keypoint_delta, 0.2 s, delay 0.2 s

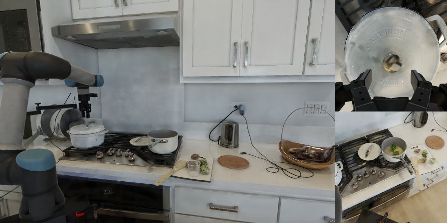R -587 251 1303, 0 100 0, 76 0 -65, 60. Camera 512, 0 17 99, 100 1 0

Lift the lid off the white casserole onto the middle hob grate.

R504532502496500503503500497
